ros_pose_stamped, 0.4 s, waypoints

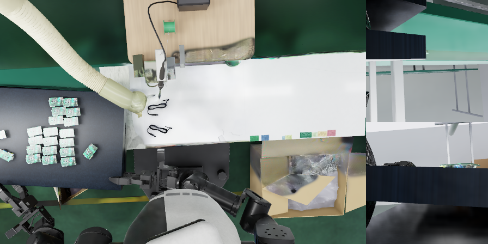R 46 284 96, 6 100 0, -5 0 -100, 32. L 43 730 106, 76 64 -9, 13 -1 99, 70. Camera 453 -4 1176, -16 0 -99, -1 -100 0
right_pose: {position: {x: 0.0464, y: 0.2844, z: 0.0961}, orientation: {x: -0.707, y: 0.040, z: -0.002, w: 0.706}}
right_gripper: {position: 0.0316}
left_pose: {position: {x: 0.0427, y: 0.7304, z: 0.1057}, orientation: {x: 0.343, y: 0.654, z: 0.624, w: 0.258}}
left_gripper: {position: 0.0699}

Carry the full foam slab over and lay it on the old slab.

right_pose: {position: {x: 0.0470, y: 0.2848, z: 0.0970}, orientation: {x: -0.706, y: 0.041, z: -0.002, w: 0.707}}
right_gripper: {position: 0.0142}
left_pose: {position: {x: 0.0050, y: 0.7054, z: 0.0886}, orientation: {x: 0.351, y: 0.657, z: 0.616, w: 0.257}}
left_gripper: {position: 0.0705}
